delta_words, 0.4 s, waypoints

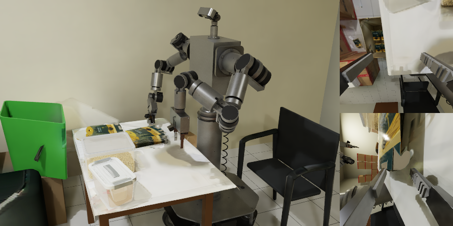R -115 863 2134, 12 41 -91, -27 89 36, 40. L 41 657 1406, -2 100 0, -31 -1 95, 78. Camera 908, 0 34 94, 100 0 0

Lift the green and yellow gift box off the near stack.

R left 22 down 3 near 17 cw 1 tipleft 1 L right 0 tipaway 0 close 1
